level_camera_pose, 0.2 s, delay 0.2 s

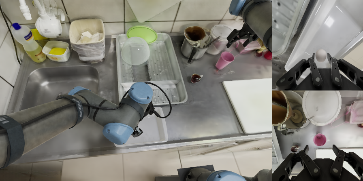R 562 573 608, 0 100 0, 99 0 11, 87. L -2 721 195, -13 98 -11, 66 0 -75, 49. Camera 871, 5 87 49, 100 -6 0
R640643402500600500599500511087 L499680299487598489566500425049

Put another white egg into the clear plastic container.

L499674299487598489566500425048
